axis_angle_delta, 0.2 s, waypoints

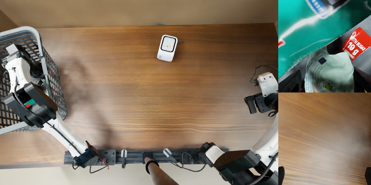R 235 -453 235, 47 -15 -87, 29 -90 31, 103. L 399 529 69, 13 10 -99, 91 -40 8, 60. Camera 37 37 912, 31 0 -95, -1 -100 0

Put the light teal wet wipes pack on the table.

right position: 0.0 0.0 0.0; rotation: 0.61 -0.79 -0.07 0.1
left position: 0.1 0.1 0.2; rotation: 0.35 0.13 -0.93 1.1; gripper: 5.3
